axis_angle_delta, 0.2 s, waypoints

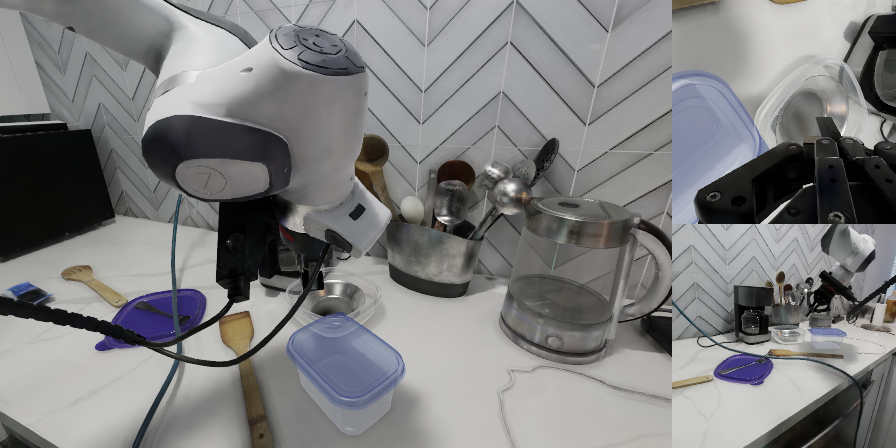R 591 -140 148, 39 39 -83, 62 56 55, 0. Camera 242 -422 400, 78 51 -36, 53 -84 -3

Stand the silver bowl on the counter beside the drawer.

position: 0.6 -0.1 -0.2; rotation: -0.58 0.70 -0.41 3.1; gripper: 2.2
